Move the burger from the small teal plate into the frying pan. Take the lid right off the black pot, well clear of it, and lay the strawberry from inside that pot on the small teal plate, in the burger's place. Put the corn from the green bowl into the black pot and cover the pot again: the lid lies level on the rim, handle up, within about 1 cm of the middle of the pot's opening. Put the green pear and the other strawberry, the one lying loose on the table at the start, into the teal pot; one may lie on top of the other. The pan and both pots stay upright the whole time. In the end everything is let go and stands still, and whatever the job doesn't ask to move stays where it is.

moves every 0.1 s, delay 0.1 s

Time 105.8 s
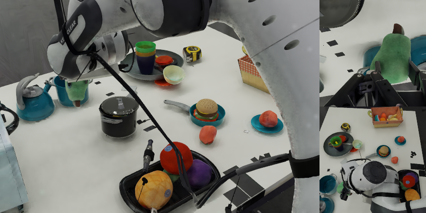C534 R435638488473587540410492457046e515535378

R480488550514491505490
R481489548514491505490
R482490544512492504490
R485491538511493504490
R489493529508495503490
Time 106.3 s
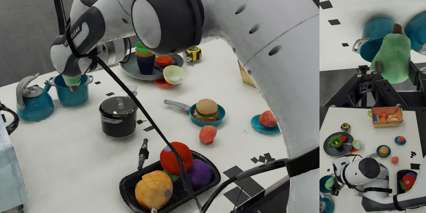C534 R430634503465579550415495448046e514545384

R490494524507496503490
R491493521506496502490
R492493520506496502490
R493493519505496502490
R495494519505497502490
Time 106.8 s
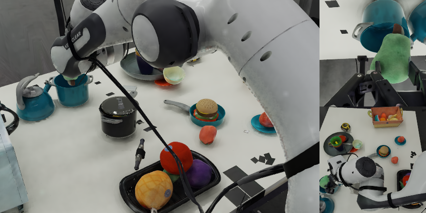C534 R427633509462575554417498445046e514551386

R496494518505497502490
R496495517505497502490
R496495516505497502490
R496496513504497502490
R498496511503498502490
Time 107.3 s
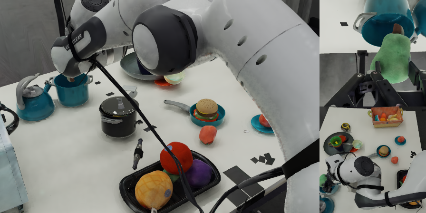C534 R425632513461573556417500444046e514555388

R499496509502498502490
R499496508502498501490
R500496507502498501490
R500496507502498501490
R500497506
